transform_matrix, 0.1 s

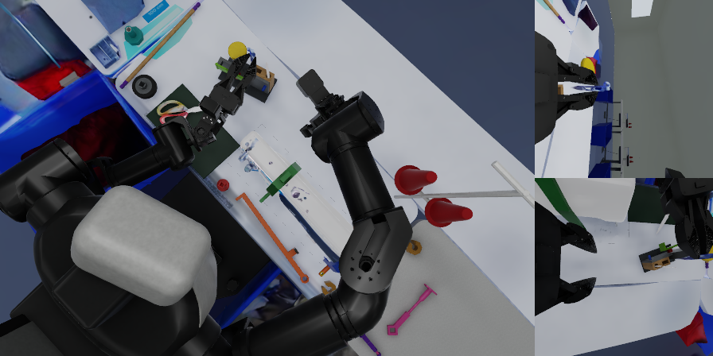R 526 -10 170, 8 24 -97, 99 -9 6, 61. L 509 238 217, 97 24 4, 24 -97 -5, 14. Camera 263 -78 1104, 5 5 -100, 71 -70 0
right matrix: 0.069 0.994 0.083 0.526 0.966 -0.088 0.243 -0.010 0.249 0.063 -0.966 0.170; gripper: 0.061
left matrix: -0.022 0.242 0.970 0.509 -0.060 -0.969 0.240 0.238 0.998 -0.053 0.036 0.217; gripper: 0.014

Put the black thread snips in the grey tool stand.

right matrix: 0.070 0.994 0.083 0.526 0.966 -0.088 0.243 -0.010 0.249 0.063 -0.966 0.169; gripper: 0.062
left matrix: -0.001 0.297 0.955 0.520 -0.009 -0.955 0.297 0.237 1.000 -0.009 0.004 0.204; gripper: 0.000
